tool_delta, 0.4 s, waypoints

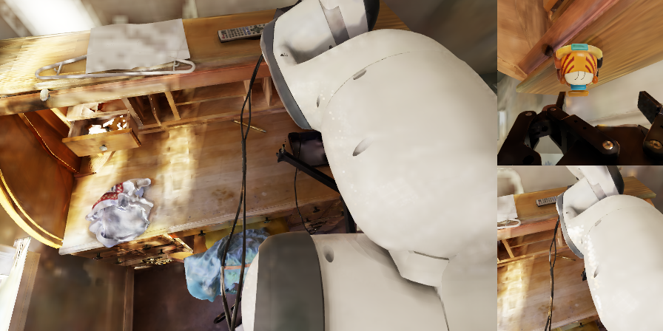R 204 321 628, 38 62 68, -81 -13 57, 87. Camera 1026, 0 87 49, 100 0 0

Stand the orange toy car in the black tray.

R489483510508498501501
